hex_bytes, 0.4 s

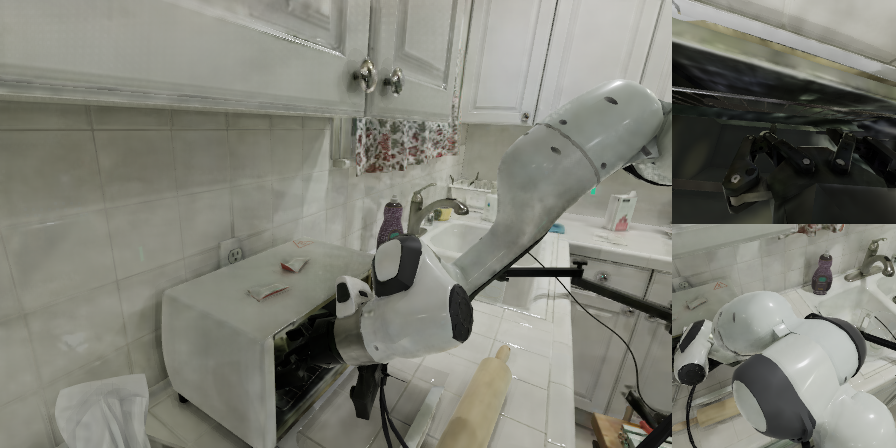R -93 400 515, -76 51 41, -38 16 -91, 88. Camera 471, 1 29 96, 100 -4 0

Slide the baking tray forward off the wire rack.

7E47FB7E68157E67FD000
